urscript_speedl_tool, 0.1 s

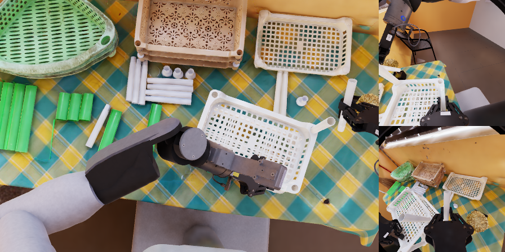R 338 845 178, -51 61 60, 86 35 37, 15. L 177 898 15, 73 64 -26, -34 1 -94, 13. Camera 1079, 0 99 16, 100 0 0

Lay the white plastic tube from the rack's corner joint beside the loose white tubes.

speedl(in_tool([0.032, 0.042, 0.128, -0.09, -0.45, 0.34]), a=5) # right
rq_move(255) # right
speedl(in_tool([0.000, 0.000, 0.000, 0.00, 0.00, 0.00]), a=5) # left
rq_move(255) # left
